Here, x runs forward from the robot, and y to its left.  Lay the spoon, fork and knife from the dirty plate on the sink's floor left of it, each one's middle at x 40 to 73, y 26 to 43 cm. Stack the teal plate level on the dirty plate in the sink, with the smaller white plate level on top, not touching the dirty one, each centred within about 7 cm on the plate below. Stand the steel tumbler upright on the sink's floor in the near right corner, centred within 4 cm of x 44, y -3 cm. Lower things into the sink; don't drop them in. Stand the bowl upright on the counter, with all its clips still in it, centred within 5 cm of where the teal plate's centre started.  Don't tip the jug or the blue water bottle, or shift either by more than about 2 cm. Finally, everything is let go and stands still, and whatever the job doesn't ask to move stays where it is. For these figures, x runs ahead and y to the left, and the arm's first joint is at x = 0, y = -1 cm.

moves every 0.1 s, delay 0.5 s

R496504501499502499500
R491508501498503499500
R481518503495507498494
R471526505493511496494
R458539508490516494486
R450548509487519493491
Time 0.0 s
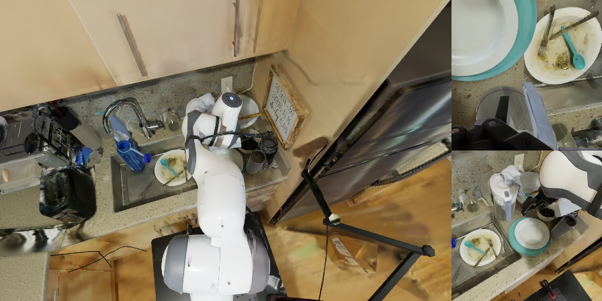C559 R480706388472595514407477470088e496622260

R444556511485522492484
R442560513484523491492
R441561515483524490485
R440560518483525489491
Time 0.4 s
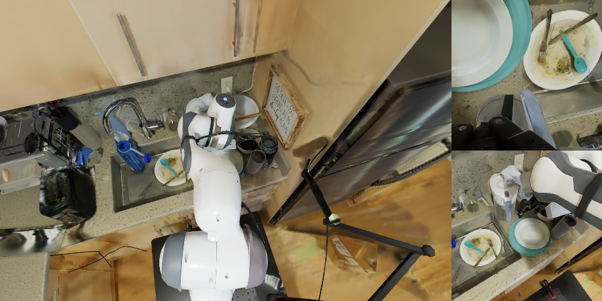C559 R474711388475596510405477480079e494621265

R439560520483525489484
R439560522483525489491
R442563522483524490485
R446565521483523491491
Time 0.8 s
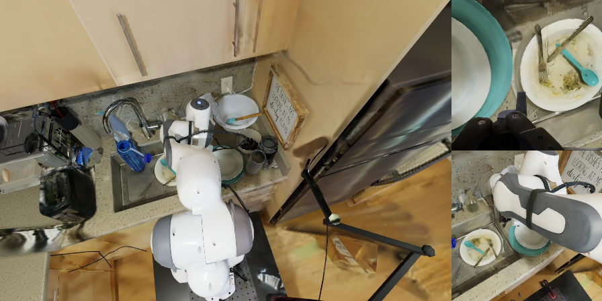C559 R455729388482598498402482505062e487622278

R453569521484521492491
R457571521485520493500
R465576521486518494500
R471579521487517495500
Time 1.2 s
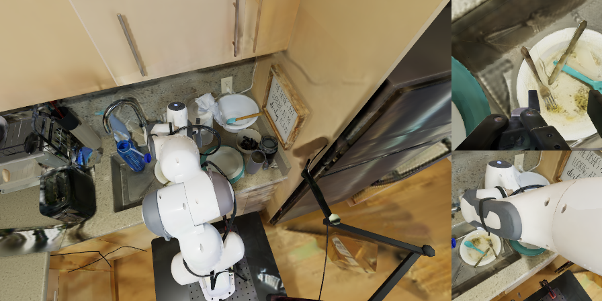C559 R435750391490598484406496534040e475629300

R477580520489514496500
R480580518490513497500
R482573514492511498500
R483567511493509498500
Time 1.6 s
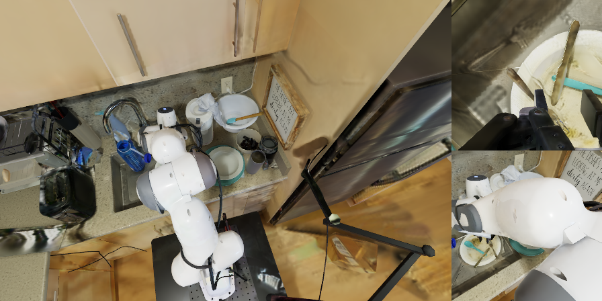C559 R425772394493596473414508551034e465642318

R485553507496507499500
R486541505497505500500
R487527503499504500500
R488516503
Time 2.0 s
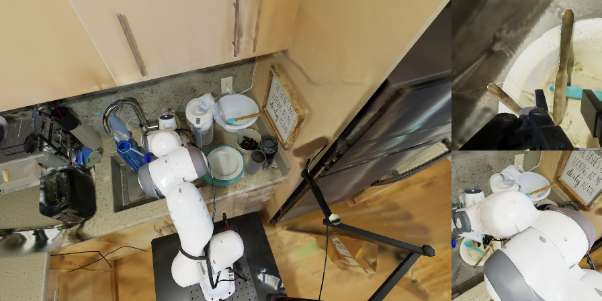C559 R421793397493594465420516558034e459656329

R490507503
R491502504
R492499504
R492499504
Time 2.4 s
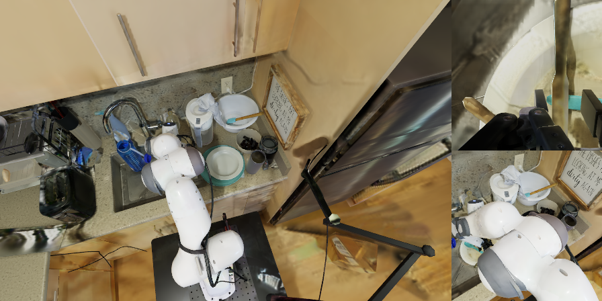C559 R420808396494592462423520561034e455668336

R493499503
R493500503
R494500502
R496500501
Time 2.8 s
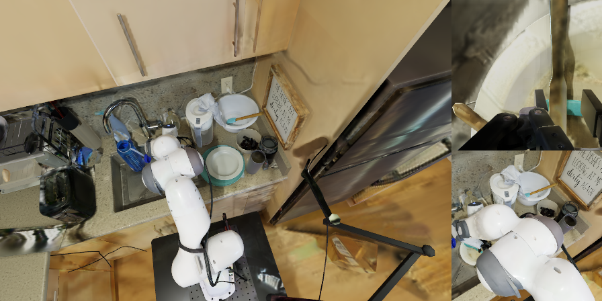C559 R419810397494592462424520561034e455670337

R498501501
hold
hold
hold
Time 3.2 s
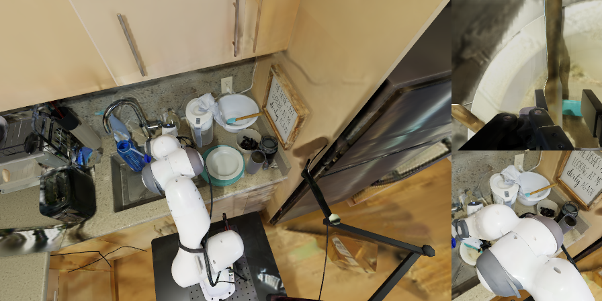C559 R418810397493592462424519563034e454670337

hold
hold
hold
R501501497
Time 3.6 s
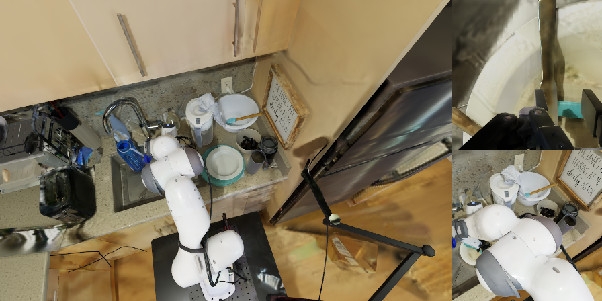C559 R417810397492592462425519563034e454671337

R501504495
R502510492
R502514489
R501517488
R500519488
R500517489
R500515491
R500511493
R501507494
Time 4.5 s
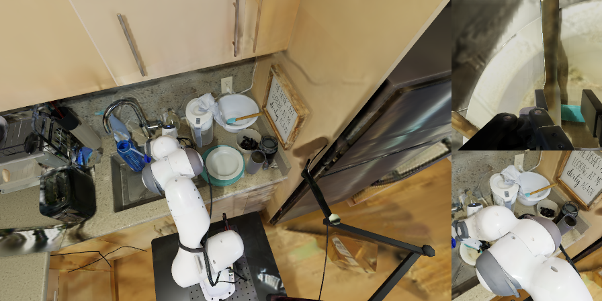C559 R417813396492592461425520563034e454672337

R501504496
R501502496
R501501497
R501501497
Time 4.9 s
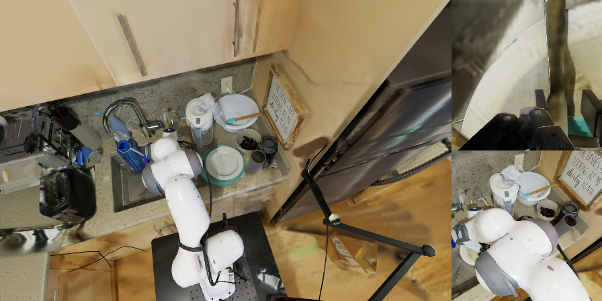C559 R417818393493592461425521563034e453674338

R501501497501498501466
R501501497501498501466
R501500496501498501469
R501499497501499501480
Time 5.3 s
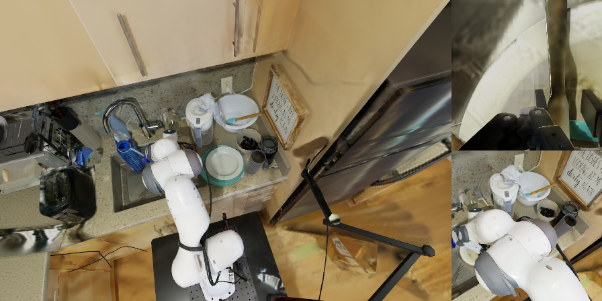C559 R417819393493592461425521563034e453675338

R501499497501499501483
R501499497500499500483
R501499497500499500483
R501499497
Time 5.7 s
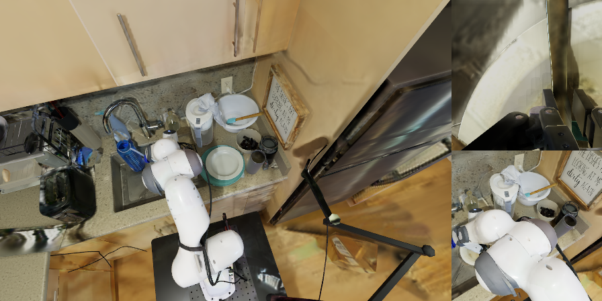C559 R417819393492592462425520563017e453675338

R501499497
R501499498
hold
hold
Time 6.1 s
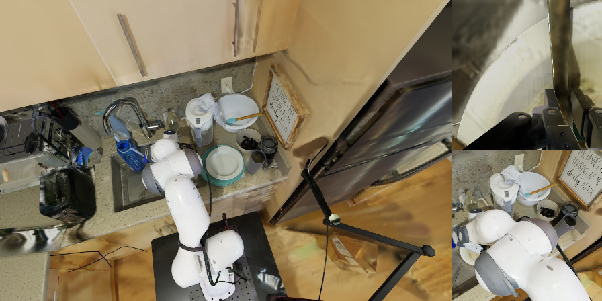C559 R417819393492592463424519563017e453674338

hold
hold
hold
R500494499
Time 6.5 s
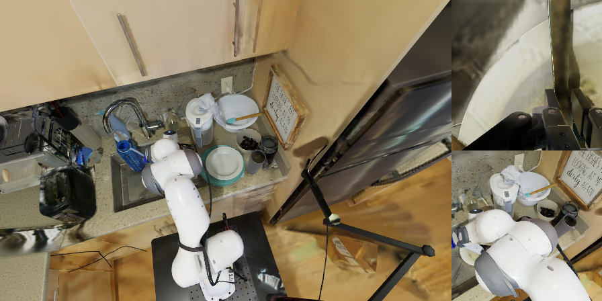C559 R417819393492592462424519562017e453674337

R500489499
R498476499
R497465500
R492455495502495501490
R490449491504492502490
R484454481508484504490
R479460475511479505490
R469472472515474506490
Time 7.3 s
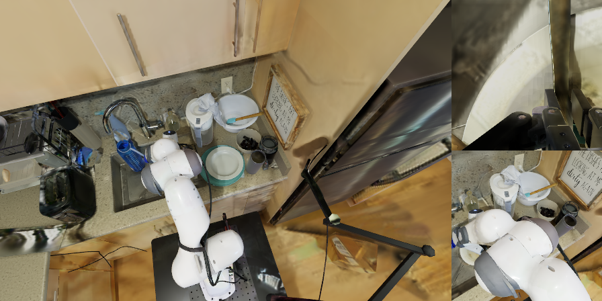C559 R417817392492592462424519562017e453671336

R461482470517470507490
R449489474517470507490
R441492479517471507490
R432494488516473506490
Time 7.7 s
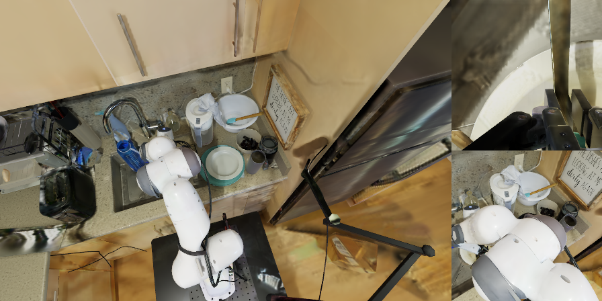C559 R411805388492594466416512553017e452662331

R425495494515475506490
R424499499514477506490
R424504504513479506490
R432517509511483505490
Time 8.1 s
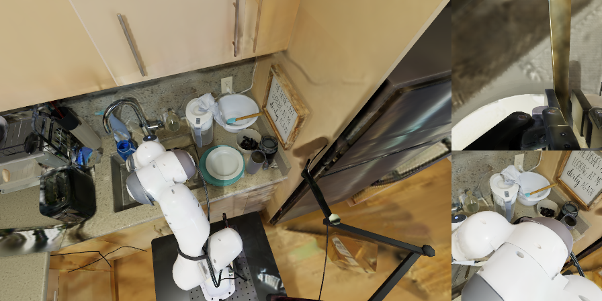C559 R393801377492598480403497525017e448655322

R440528511509486504490
R454539514506490503490
R465546516505493503490
R476547518504496502490
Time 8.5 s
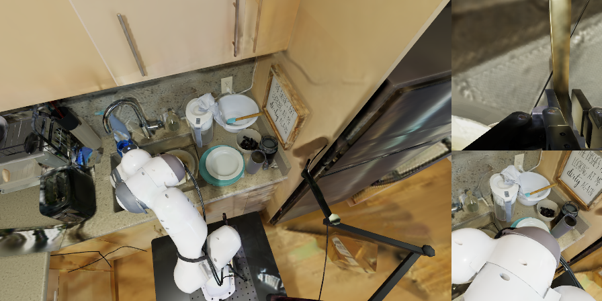C559 R372799371490599490401490501017e441657318

R483545518503498502490
R487537518503499501490
R488529517503499501490
R489520516503499501490
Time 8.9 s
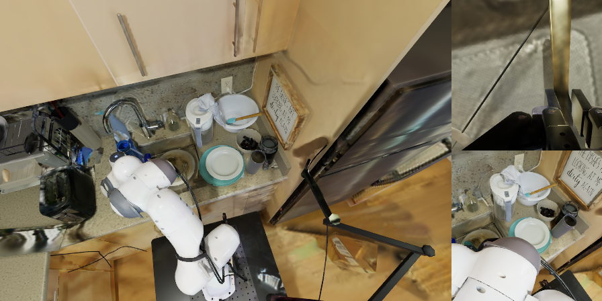C559 R361807369488599493401488491017e435663318

R489514516503499501490
R490509515502499501490
R490505515502499501490
R491504514502499501514
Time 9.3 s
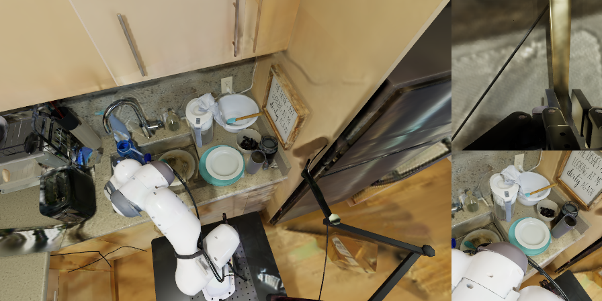C559 R360818370488599494401488490017e431671320

R492503513502499501509
R492504513502499501509
R493504512
R494504511
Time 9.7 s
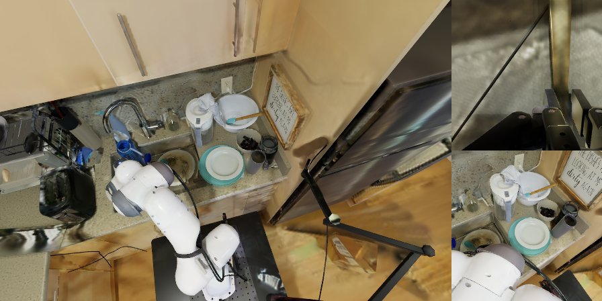C559 R360821371488599494401487490017e430675321

R496504509
R498503506
R500501503
hold
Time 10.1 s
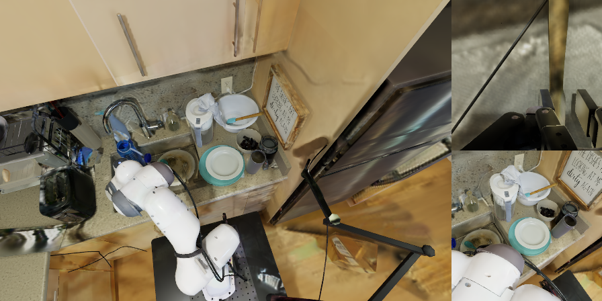C559 R358821372487599495401487489026e430676321

R501498499
R501498498
R501498498
R501498498
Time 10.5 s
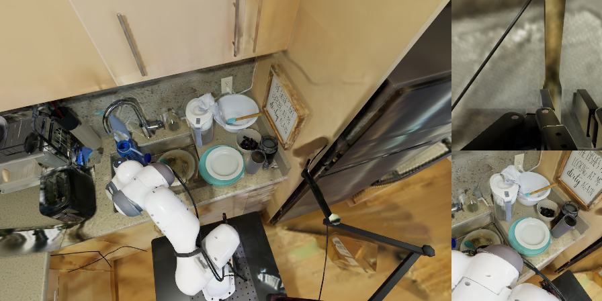C559 R357822374487599496402486489026e430677322

R501498498
R501498498
R501498498
R501498498
R501498498
R501498498
R501498498
R501498498
R501498498
R501498498
R501499498
R501499498
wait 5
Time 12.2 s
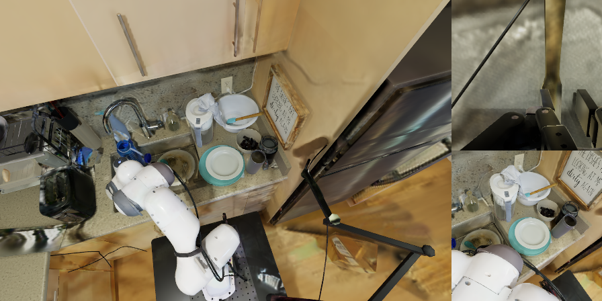C559 R357822374487599496402486489026e430677322

R500495500
R501490501
R504479501
R507469502
R518462503500500498500
R529458505499500497500
R546463509499500494500
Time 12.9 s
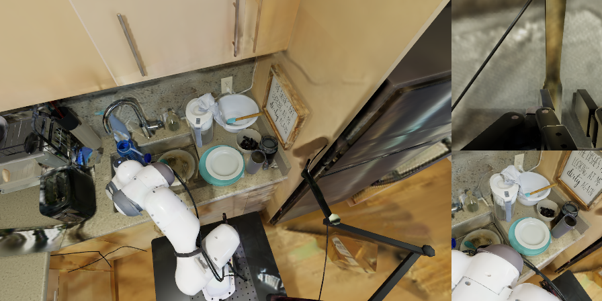C559 R357821374487599496402486489026e430676322

R559468511498499492500
R574480514498498490505
R582490515498497488505
R586497519498497487506
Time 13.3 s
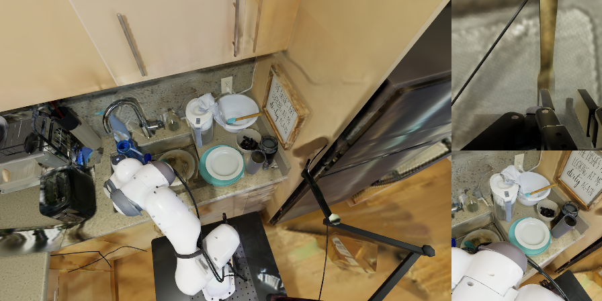C559 R361811375488599495401488489026e434668320

R586501522497496486500
R582502529496496484500
R578502534496496483500
R572503543496496481500
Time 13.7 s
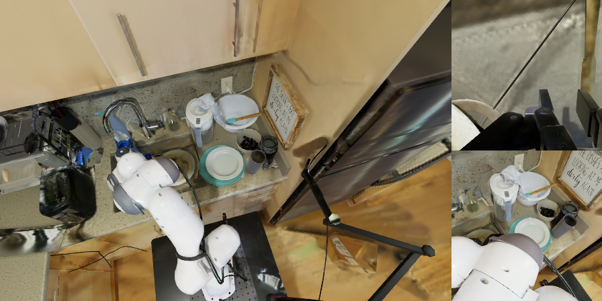C559 R378805379497600493401496490031e439661320

R566504550496496480500
R555510553496495481500
R546517554497495482500
R534522547497495486500
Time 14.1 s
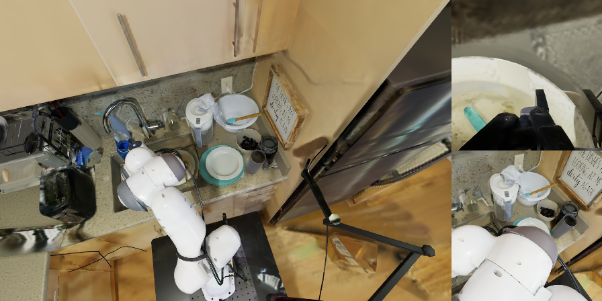C559 R405805385514598489402513488033e443658322

R525524541498496489500
R512523531499496493500
R504520524499496495500
R498515518500496497500
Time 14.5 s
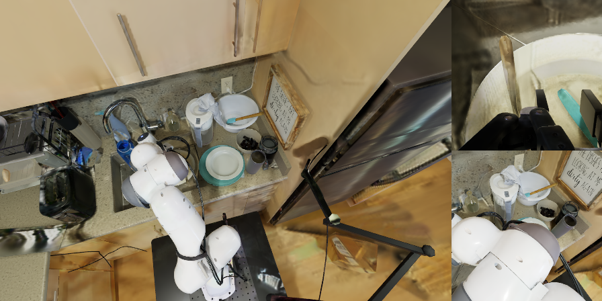C559 R428803397535592484407533486033e443663326

R496511515500496499500
R496508514500497499500
R497507513500497500500
R497507512500497500500
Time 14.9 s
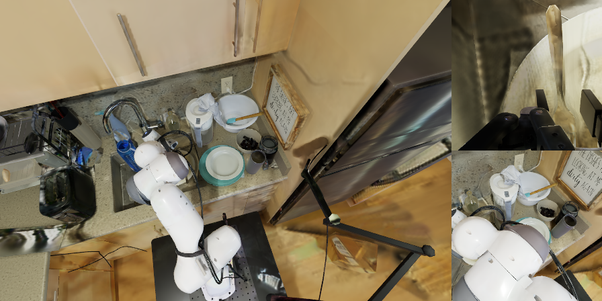C559 R434808403542589483410540485033e442670329

R497507512500497500500
R497507510
R497506508
R498503505
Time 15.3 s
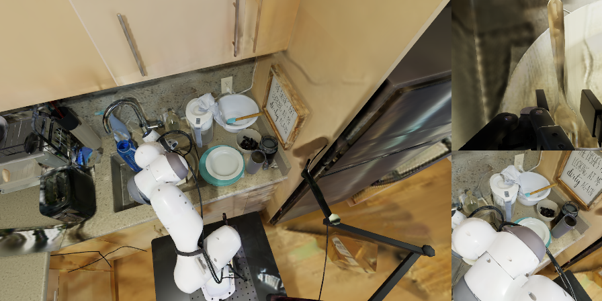C559 R434808404543589483410541484033e442673330

R498501502
hold
R499498499
R500498498
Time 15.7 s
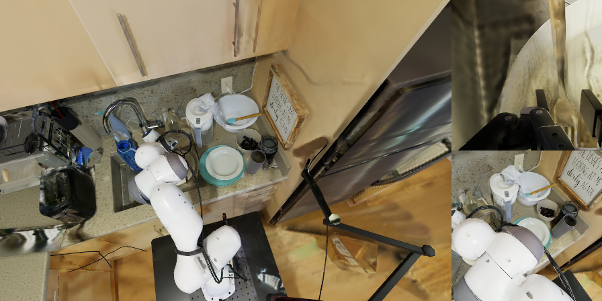C559 R433810406544588484411541482033e441675331

R500498498
R500499497
R500499497
R500499497
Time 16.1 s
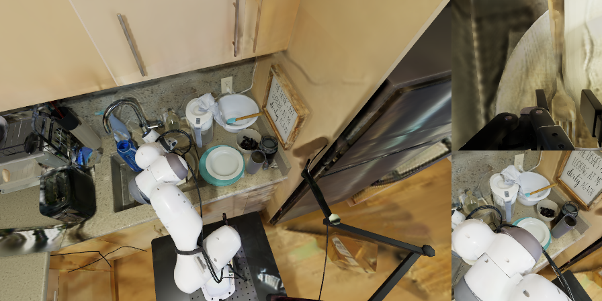C559 R433811407544588484411541482033e441676331

R500499497
R500499497
R501502495497500500500
R503506493495500499500
R506513491493500499500
R507520492492501499500
R506524495494501500500
R504526498496500500500
R502523500
R499518501
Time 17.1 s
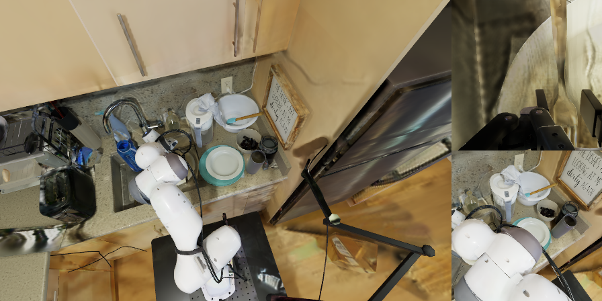C559 R434811405545587481411542480033e441677331

R496513503
R494509505
R494507505
R494507505
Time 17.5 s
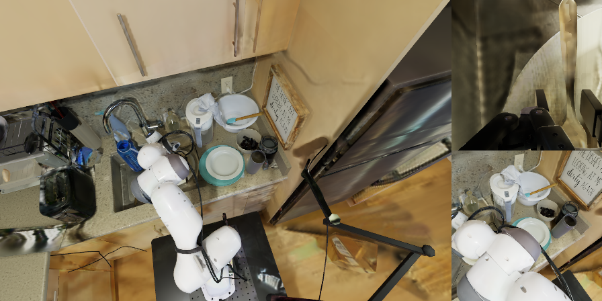C559 R438816402546585476412542478033e441680333

R495507504500500502467
R496507504500500502467
R497505503500500501470
R498503502500500501480
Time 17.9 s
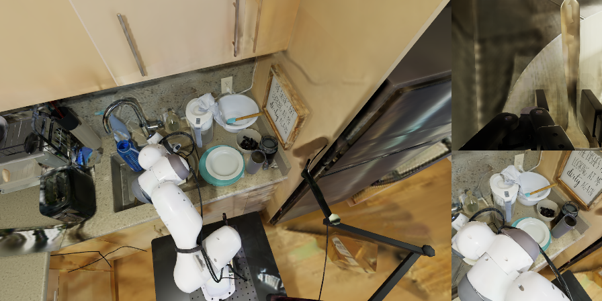C559 R438817402547585476412542478033e441682333

R499501501501500500490
R499501501501500500492
R500501501501500500492
R500501501501500500492
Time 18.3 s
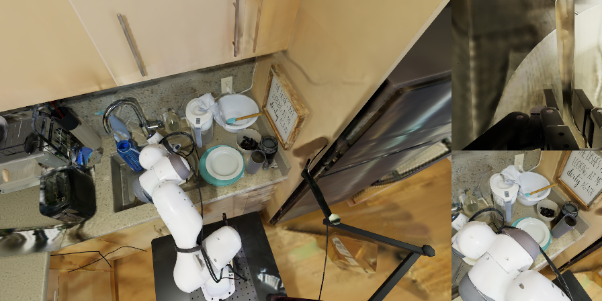C559 R437818402546586475411541478010e442682334

hold
hold
hold
hold
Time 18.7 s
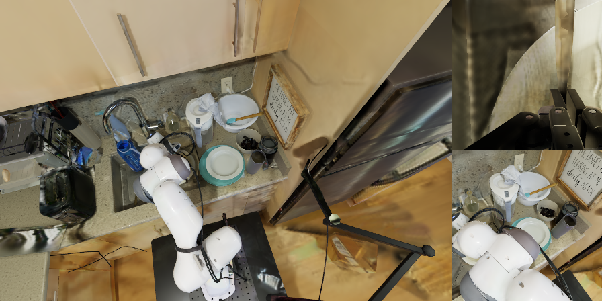C559 R437819403545586476411540478009e442682334

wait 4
R500496500
R499491500
R498480500
R497468498
R492455492500501501492
R487445485501501502492
R477444472501501504492
R469447461502502507492
R456459450504503511492
R449469442506503513492
R444477440506503514492
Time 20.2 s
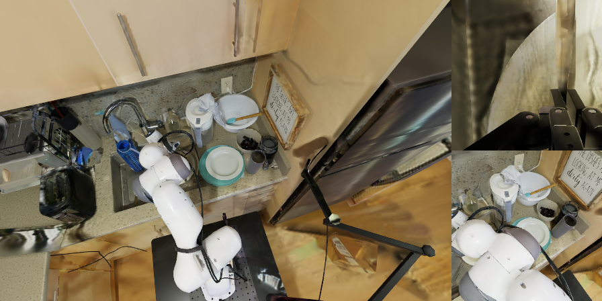C559 R434813406543588479410539479009e442678332

R441481440506503514492
R439483446506503514492
R437485452506503514492
R436486460505502513492
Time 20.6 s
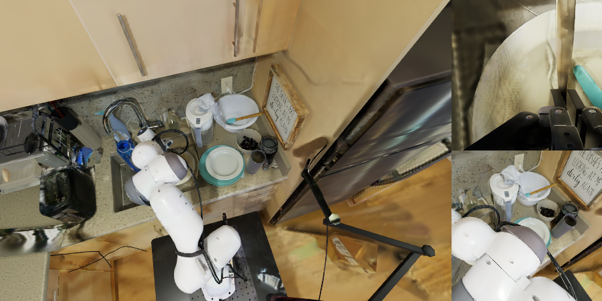C559 R419803399533593484406530482009e441667326

R436488466505502512492
R441496472504502509492
R447503476503502508492
R459515481502502505492
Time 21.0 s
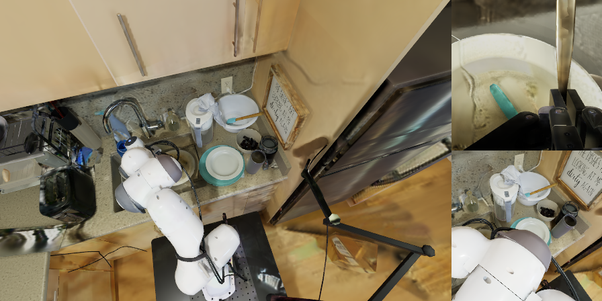C559 R397802387517598492402516486009e439660319

R466526487501501504492
R478536492
R486541496
R493540498
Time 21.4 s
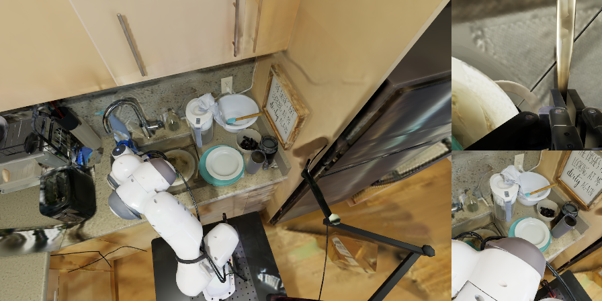C559 R374801378503600499401503488009e434660315

R496536499
R497528499
R498521498
R498513498
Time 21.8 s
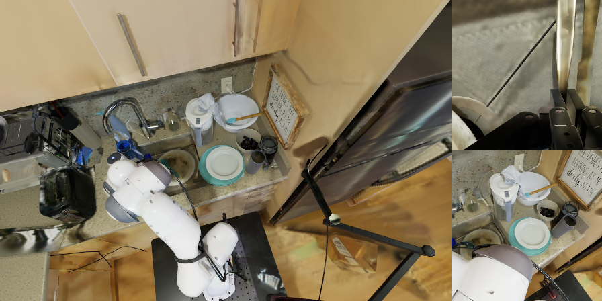C559 R368812376499600501401500488009e430666315

R499507498
R499503497
R499501497
R499500497498500499514
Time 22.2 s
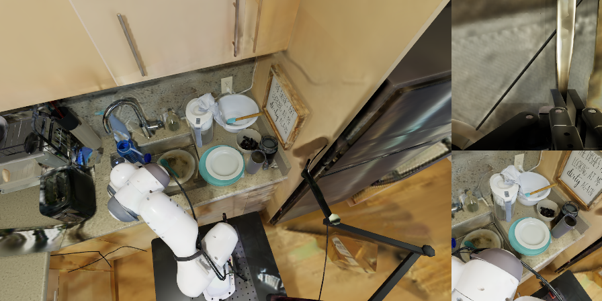C559 R368821376500600501401500488009e428673317

R499500497498500499513
R500500497498500499512
R501500496
R502499496
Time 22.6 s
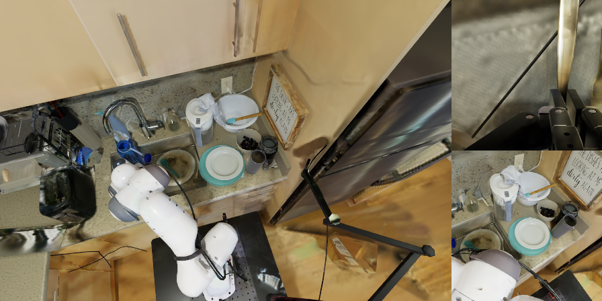C559 R368822376500600501401500488008e427675318

R501498497
R501498498
R501498499
R501498499
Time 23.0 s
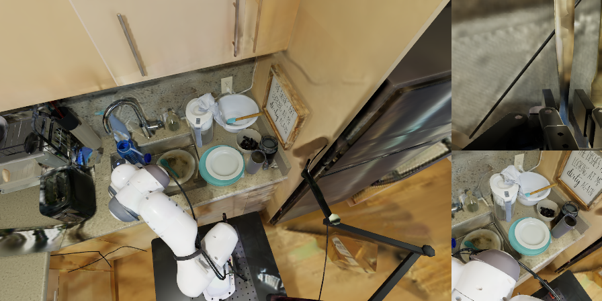C559 R367823376500600501401500489021e427676318

R501498500
R501498500
hold
hold
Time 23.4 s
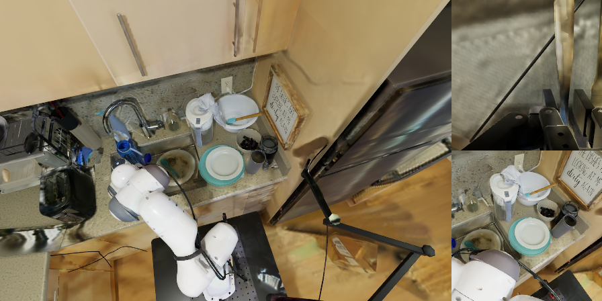C559 R367823376500600500401500489021e427676318

hold
hold
hold
hold
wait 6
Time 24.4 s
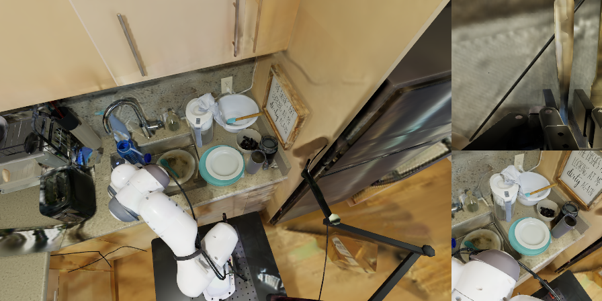C559 R367823376500600500401500488021e427675318

hold
R502495499
R501490499
R502479499
R503469500
R513461501499497499500
R523457502499495499500
R539462504498491498505
R552468505497488498505
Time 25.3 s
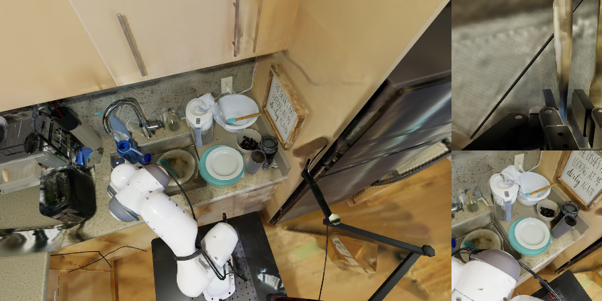C559 R367821376500600499401500488021e428673317

R566480508495484497508
R575490511494480496500
R572497519493477496508
R567501528493475496500
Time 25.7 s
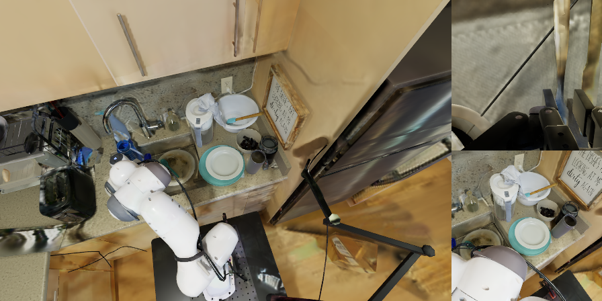C559 R373809377501600498402500483024e433665317

R552504541493473496500
R540505551492472496500
R523509559493473497500
R511516565494475497500
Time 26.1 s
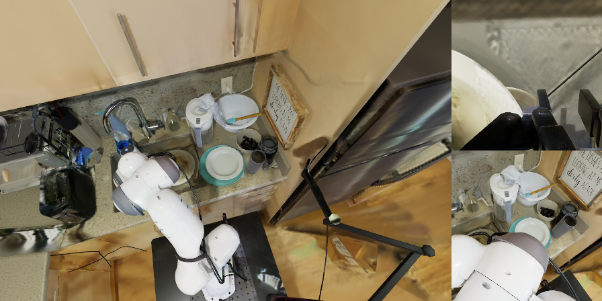C559 R392805381505600492406502467030e441659320

R502523559496480497500
R498527551497484497500
R495527538499489497500
R494525528500493498500
